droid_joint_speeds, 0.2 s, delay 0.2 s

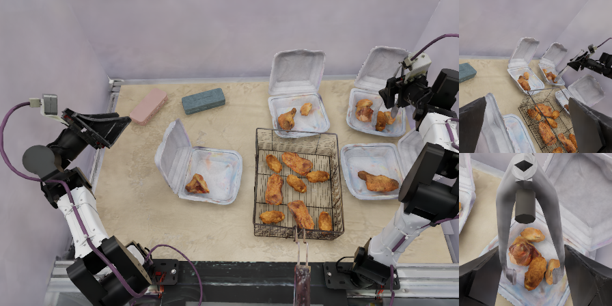R joints -25 106 79 3 -40 -25, 517 -434 210, 90 29 -33, 35 -92 15, 64. L joints 39 61 43 46 74 -63, 292 317 376, 80 -59 13, -54 -62 57, 87. Camera -157 3 986, 50 6 -87, 3 -100 -5

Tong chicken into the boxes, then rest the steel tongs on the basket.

[0.01, -0.08, 0.30, -0.44, 0.01, 0.00, 0.31, 0.00, 0.00, 0.00, 0.00, 0.00, 0.00, 0.00]
